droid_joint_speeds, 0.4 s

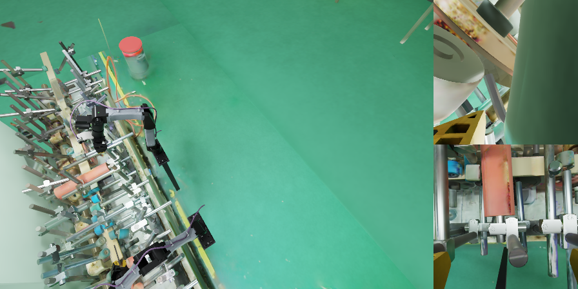R joints -14 78 97 -82 -7 -12, 279 -358 1197, 47 1 -88, 0 -100 -2, 93. L joints 7 141 106 -57 56 -39, 466 224 923, 7 -83 -55, 70 -35 62, 31. Camera 8 502 2270, -25 -41 -88, -85 53 0

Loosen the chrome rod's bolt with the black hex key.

[0.00, 0.00, 0.00, 0.00, 0.00, 0.00, 0.00, 0.00, 0.01, 0.03, -0.03, 0.00, 0.00, 1.00]
